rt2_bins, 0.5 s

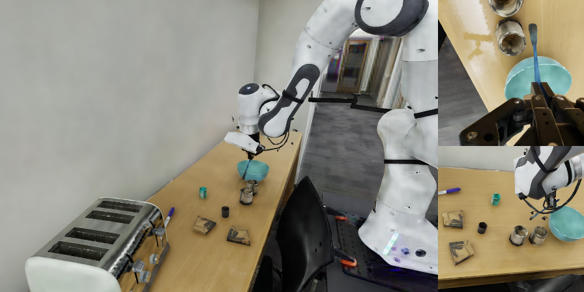R 499 -199 196, 5 -42 -91, 98 -17 13, 7. Camera 240 706 607, 39 -85 -37, -90 -43 2

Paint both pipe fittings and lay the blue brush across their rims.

0 126 117 125 128 127 128 254
